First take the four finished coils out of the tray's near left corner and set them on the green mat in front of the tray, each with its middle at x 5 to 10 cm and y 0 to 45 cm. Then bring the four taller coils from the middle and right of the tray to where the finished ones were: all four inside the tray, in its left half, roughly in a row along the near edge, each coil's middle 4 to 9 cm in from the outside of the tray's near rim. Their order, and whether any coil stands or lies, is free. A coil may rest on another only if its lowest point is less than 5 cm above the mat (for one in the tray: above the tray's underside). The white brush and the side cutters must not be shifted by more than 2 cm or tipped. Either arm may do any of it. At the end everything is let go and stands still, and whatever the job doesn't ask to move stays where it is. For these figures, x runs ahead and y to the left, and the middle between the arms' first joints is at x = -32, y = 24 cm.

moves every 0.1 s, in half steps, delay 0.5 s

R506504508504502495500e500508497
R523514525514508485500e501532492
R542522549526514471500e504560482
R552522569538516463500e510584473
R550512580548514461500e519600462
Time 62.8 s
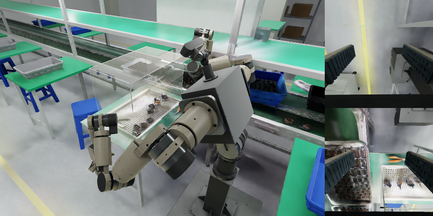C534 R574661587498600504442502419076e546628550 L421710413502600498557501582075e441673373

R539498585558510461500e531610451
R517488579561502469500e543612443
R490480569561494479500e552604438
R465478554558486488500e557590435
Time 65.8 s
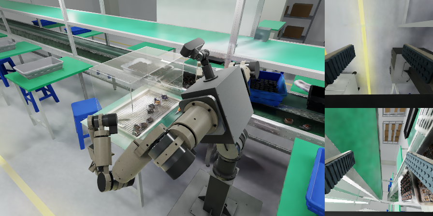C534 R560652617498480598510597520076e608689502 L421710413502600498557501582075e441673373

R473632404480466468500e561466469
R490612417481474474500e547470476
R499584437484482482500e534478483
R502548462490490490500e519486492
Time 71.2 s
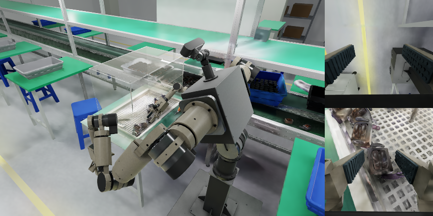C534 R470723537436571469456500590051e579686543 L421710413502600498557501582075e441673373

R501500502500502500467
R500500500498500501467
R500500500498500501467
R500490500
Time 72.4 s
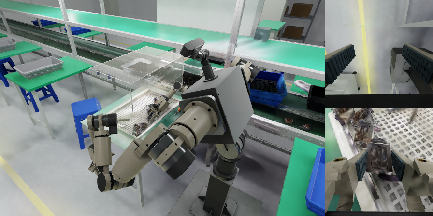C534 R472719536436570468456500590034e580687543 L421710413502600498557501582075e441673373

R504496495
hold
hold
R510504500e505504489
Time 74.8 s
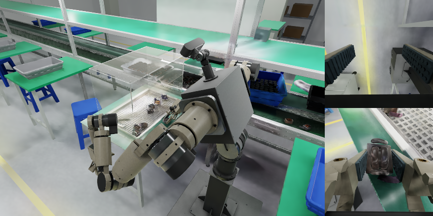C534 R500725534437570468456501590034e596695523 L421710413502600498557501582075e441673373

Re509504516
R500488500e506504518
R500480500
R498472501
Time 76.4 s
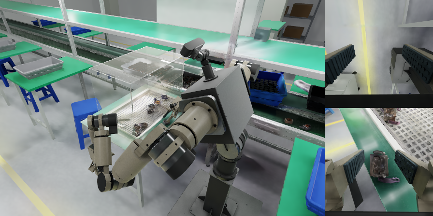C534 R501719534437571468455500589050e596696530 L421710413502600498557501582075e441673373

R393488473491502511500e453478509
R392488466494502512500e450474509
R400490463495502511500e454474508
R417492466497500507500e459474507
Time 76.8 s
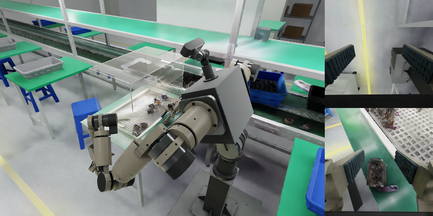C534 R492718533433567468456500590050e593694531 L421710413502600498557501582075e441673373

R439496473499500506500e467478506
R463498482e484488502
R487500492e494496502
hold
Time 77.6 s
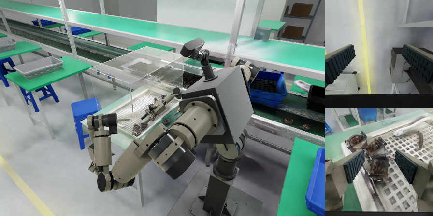C534 R460715522426557465458501591050e580687532 L421710413502600498557501582075e441673373

R501524502501520502500
R500516497500512500500
R502516496499508498500e513508505
R501524502500512500500e519512506
R503520500502508499500
R502514499
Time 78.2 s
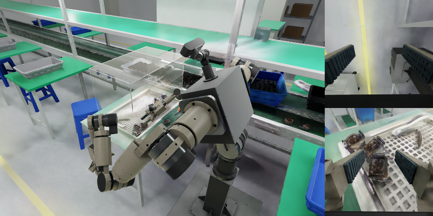C534 R460717523423557472465500594050e581688531 L421710413502600498557501582075e441673373

R499516498
R500516500e508506521
R500512500e507506524
R500506500501500502460
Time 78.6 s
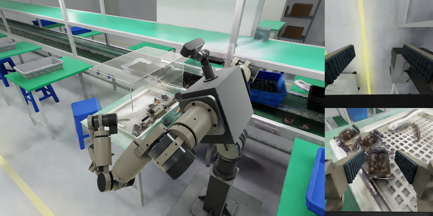C534 R460721523422558477472500596050e585689529 L421710413502600498557501582075e441673373

R502500499500500500460
R502500499500500500461
R498500501500500500470
R500502500500500500468
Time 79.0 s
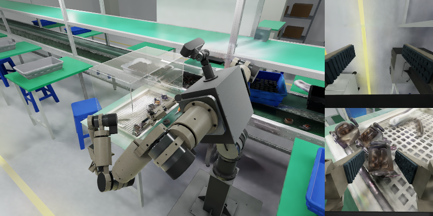C534 R460724523422558477472500596050e585690531 L421710413502600498557501582075e441673373

R501500502500500500467
R500500500500500500467
R500490500
R500480500
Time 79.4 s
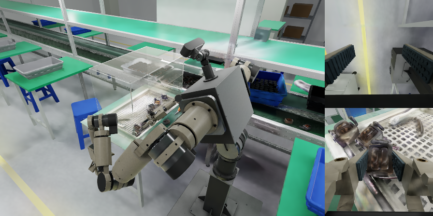C534 R460724523422557477472500596034e586690531 L421710413502600498557501582075e441673373

R516464498
R532452497
R520474498e511506509
R504494499e502502513
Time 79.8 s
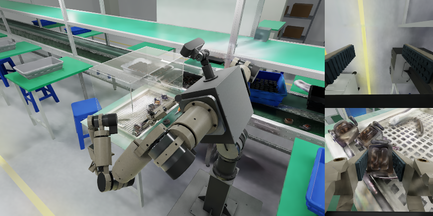C534 R460723523421557477472500596035e586690531 L421710413502600498557501582075e441673373

hold
hold
hold
R512500496500496500490e505502494
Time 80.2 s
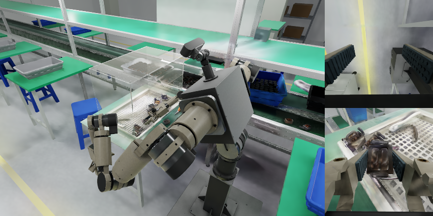C534 R464716522421557477472500596035e587691531 L421710413502600498557501582075e441673373

R547500486499490498490e523510471
R586500480496482498490e544516449
R608502479497478500490e555516436
R604504484501482502490e553510440
R570502492501490502490e537506462
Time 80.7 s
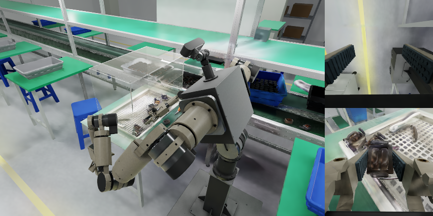C534 R465716522422557476471500596035e590692530 L421710413502600498557501582075e441673373

R528502497e514502485
R504500499
hold
hold
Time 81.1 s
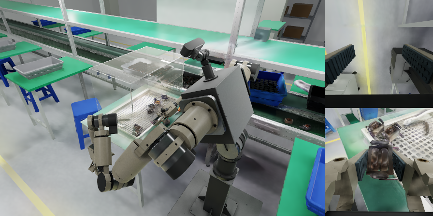C534 R486716518426557464457500590035e597694522 L421710413502600498557501582075e441673373

hold
R500510500
R500520500
R502522499e513510522
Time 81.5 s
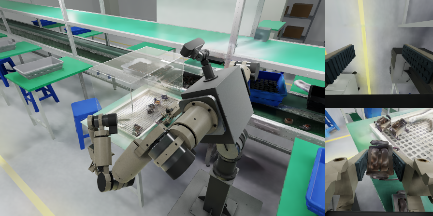C534 R490716517427557463456500590035e601695518 L421710413502600498557501582075e441673373

R502522499502498499490e514510527
R503522500
R501520502
R500514500
R500510500
R500512500e509504513
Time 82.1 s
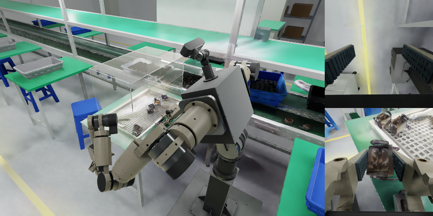C534 R490720517427558463455500589035e603696520 L421710413502600498557501582075e441673373

R502512499e509504513
R502508499
R500502500500500500514
R500500500500500500511
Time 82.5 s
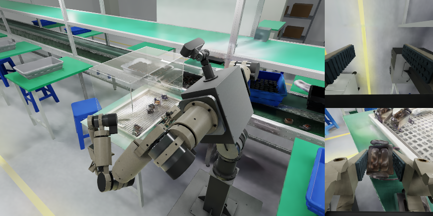C534 R490723517427558463455500589034e604696521 L421710413502600498557501582075e441673373

R500500500500500500510
hold
R500488500
R500478500
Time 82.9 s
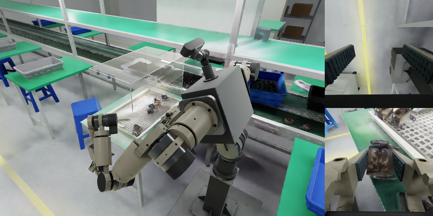C534 R490725517427558463455500589035e605697523 L421710413502600498557501582075e441673373

R500472500
R500470500
R498478501500500500531e495502513
R498486501500500500531e499502516
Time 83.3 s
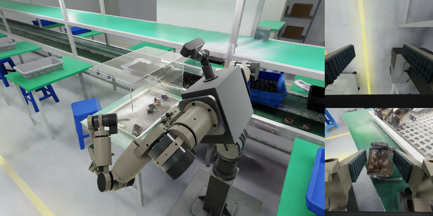C534 R490724517427558463455500589044e605697523 L421710413502600498557501582075e441673373

R500494500500500500521
R500500500500500500505
hold
hold
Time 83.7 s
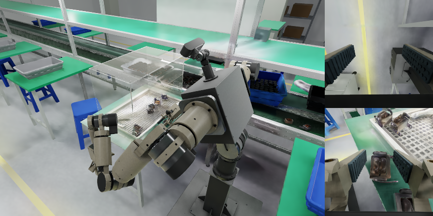C534 R490718517427558463455500589062e603697523 L421710413502600498557501582075e441673373

R494500499e496500501
R480502502498498501500e483496507
R460504506498496504500e467492516
R443504509498494504500e453488521
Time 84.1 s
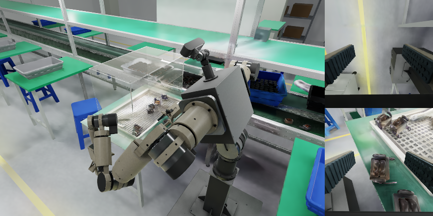C534 R490718517427558463455500589075e602697525 L421710413502600498557501582075e441673373

R431502507498494504500e441480525
R425496505496492505500e438476527
R425494502496492505500e434470528
R427492501498492504500e435466526
R432490497498492504500e440464526
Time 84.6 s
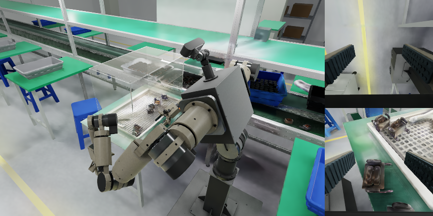C534 R482719518427556460452500588075e596695528 L421710413502600498557501582075e441673373

R439486494498494504500e447464523
R451486493498494504500e457468519
R464490494e468474513
R480494497e482484506
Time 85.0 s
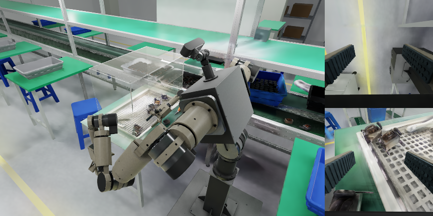C534 R466719519428553455447501585075e584689533 L421710413502600498557501582075e441673373

R493496497e494494502
hold
hold
hold
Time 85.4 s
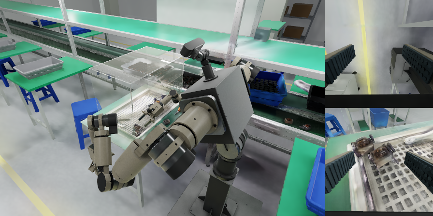C534 R455716517429550451444501583075e575683537 L421710413502600498557501582075e441673373

hold
R493506497500496503500
R487512492496494505500
R486512490496494505500
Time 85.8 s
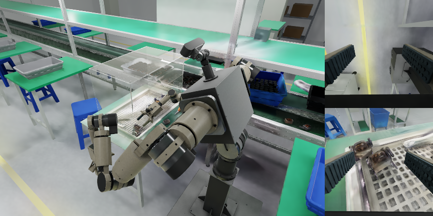C534 R454716517429550451444500583075e572681538 L421710413502600498557501582075e441673373

R484510492496492505500
R484510492496494505500
R485512493498494504500
R491516494e487484519
R496514498e494492516
R500514500
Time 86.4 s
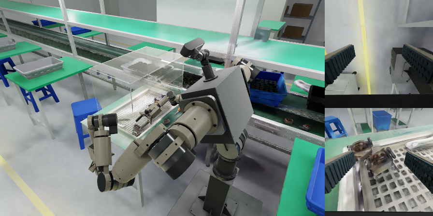C534 R451718515429546446439500579075e570679539 L421710413502600498557501582075e441673373

R500510500
R500504500498500501460
R500502500498500501460
R500500500500500500460
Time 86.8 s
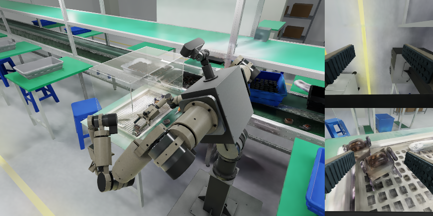C534 R449721514430544444437500578075e566676542 L421710413502600498557501582075e441673373

R500500500500500500460
R500500500500500500460
R500500500500500500460
R500500500500500500460
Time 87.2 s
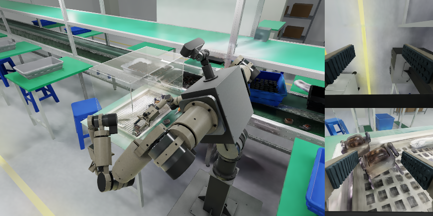C534 R449723514430544444437500578050e566675542 L421710413502600498557501582075e441673373

R500490500
R500480500
R508472494
R516464488
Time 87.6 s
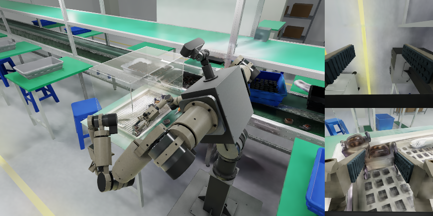C534 R449723514430544444437500578046e566675542 L421710413502600498557501582075e441673373

R526464481
R533464477
R539464472e540532504
R542464470e541530505
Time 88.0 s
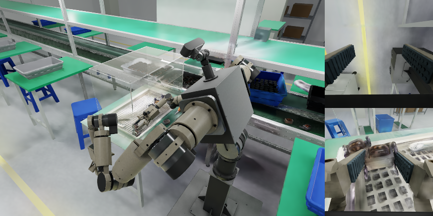C534 R450718514430543444437500578046e568677542 L421710413502600498557501582075e441673373

R524482483
R505498497
hold
hold
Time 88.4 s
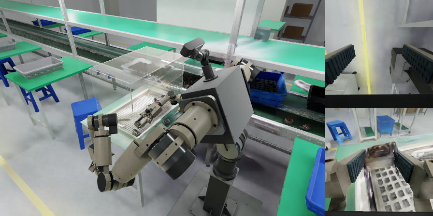C534 R456710509430543444438500578046e574682540 L421710413502600498557501582075e441673373

R507506495e509506491
R524522485500506500490e533524467
R543540477498514501490e563540437
R559548475498518501490e582540419
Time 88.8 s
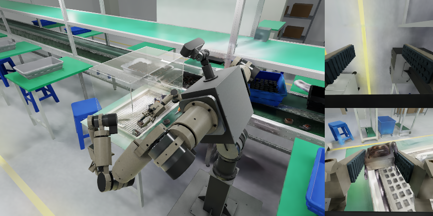C534 R459708507430544444437500578046e580686539 L421710413502600498557501582075e441673373

R566544482499520498490e586530414
R557534491500518497490e575518427
R539522497499512498490e548508454
R516508498e519502482
hold
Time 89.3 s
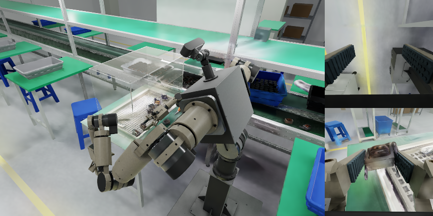C534 R468715503425543450444499583046e589691530 L421710413502600498557501582075e441673373

hold
hold
hold
R500508500
